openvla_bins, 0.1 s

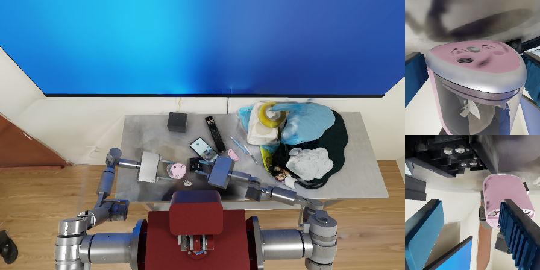R -11 162 1299, -85 -14 51, -36 87 -35, 48. L -164 185 1327, 89 20 42, 13 -97 21, 73. Camera 1311, 1 -44 -90

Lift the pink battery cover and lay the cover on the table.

139 124 130 125 139 130 166 128 128 128 128 128 128 113
